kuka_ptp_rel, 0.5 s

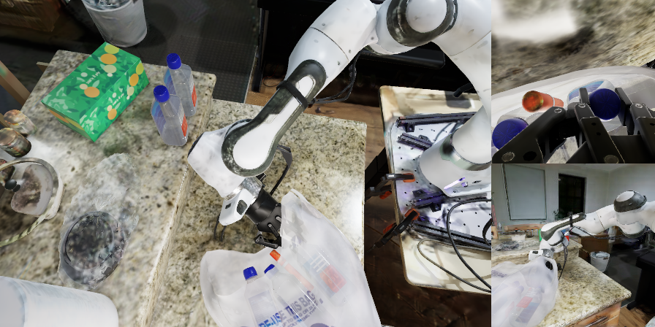R joints -32 67 58 -92 -5 96 -96, 457 275 33, -72 49 -49, -68 -64 36, 31. Camera 582 451 808, 2 -44 -90, -100 -7 1

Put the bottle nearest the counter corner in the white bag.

PTP_REL {A1 -0.14, A2 -0.13, A3 0.02, A4 -0.34, A5 0.36, A6 0.27, A7 0.09}
GRIP(43.7)
